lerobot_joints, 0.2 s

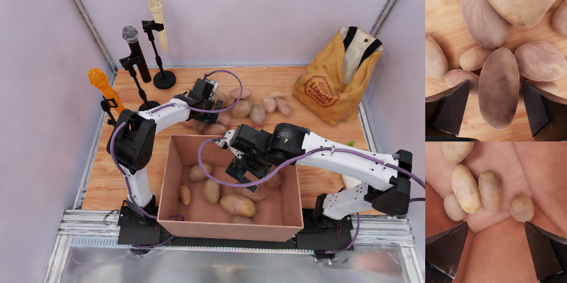R joints 70 78 77 -70 4 11, 98 -65 198, 19 28 -94, 85 -52 2, 91. L joints -30 106 71 -20 -11 -5, 397 116 69, 59 -11 -80, -32 -94 -11, 80. Camera -200 15 947, 48 6 -88, 3 -100 -5
{"right_j1.pos": 69.6, "right_j2.pos": 77.9, "right_j3.pos": 77.1, "right_j4.pos": -70.2, "right_j5.pos": 4.0, "right_j6.pos": 10.7, "right_grip.pos": 100, "left_j1.pos": -29.9, "left_j2.pos": 106.2, "left_j3.pos": 71.1, "left_j4.pos": -20.2, "left_j5.pos": -11.4, "left_j6.pos": -5.0, "left_grip.pos": 88}

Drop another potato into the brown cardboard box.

{"right_j1.pos": 69.6, "right_j2.pos": 77.9, "right_j3.pos": 77.1, "right_j4.pos": -70.3, "right_j5.pos": 4.0, "right_j6.pos": 10.7, "right_grip.pos": 100, "left_j1.pos": -30.0, "left_j2.pos": 106.4, "left_j3.pos": 71.3, "left_j4.pos": -20.5, "left_j5.pos": -10.6, "left_j6.pos": -4.4, "left_grip.pos": 87}
